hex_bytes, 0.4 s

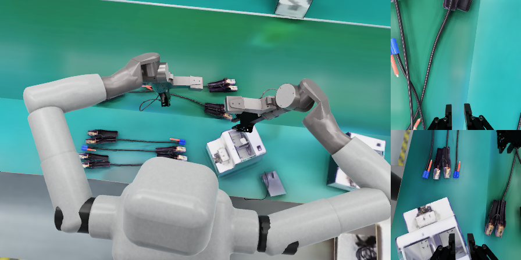R 145 1000 343, -50 86 -1, -2 -1 100, 17. L -90 1137 483, 10 99 2, 2 2 -100, 17. Camera 1217, 1 95 31, 100 -1 0

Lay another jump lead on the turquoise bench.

800800800800800800BF5A1D6818277F08BC7C4BFF
